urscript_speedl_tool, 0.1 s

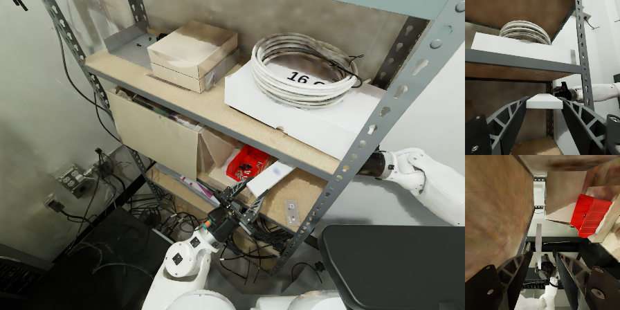R 256 529 396, -99 0 17, 0 100 0, 34. L 65 523 300, 71 -37 60, 64 -1 -77, 46. Camera 800, 0 79 61, 100 0 0

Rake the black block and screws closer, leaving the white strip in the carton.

speedl(in_tool([0.016, 0.019, -0.055, -0.08, 0.25, 0.00]), a=5) # right
rq_move(140) # right
speedl(in_tool([0.062, -0.127, -0.021, 0.52, -0.06, 0.17]), a=5) # left
rq_move(248) # left
